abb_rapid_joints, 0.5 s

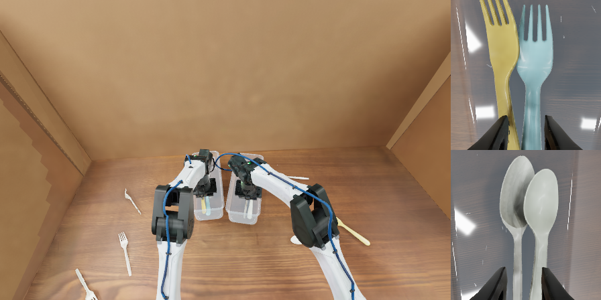R joints 32 138 118 -59 10 41, 452 -13 54, 23 -5 -97, -19 -98 1, 25. L joints -12 136 111 -59 -2 -14, 475 169 35, 10 0 -99, 8 -100 0, 26. Camera -53 73 843, 71 0 -71, -3 -100 -4
T_ROB_R: MoveAbsJ [31.9,137.7,117.8,-59.3,9.9,40.9], vmax, fine, tool0;
T_ROB_R: g_MoveTo 24.7;
T_ROB_L: MoveAbsJ [-11.7,136.4,111.4,-59.0,-1.5,-14.2], vmax, fine, tool0;
T_ROB_L: g_MoveTo 25.8;

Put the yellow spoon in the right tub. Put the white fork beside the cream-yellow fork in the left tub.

T_ROB_R: MoveAbsJ [24.3,118.0,108.9,-66.5,7.0,20.2], vmax, fine, tool0;
T_ROB_R: g_MoveTo 32.6;
T_ROB_L: MoveAbsJ [-6.3,119.3,111.1,-71.2,-0.8,-12.0], vmax, fine, tool0;
T_ROB_L: g_MoveTo 26.7;
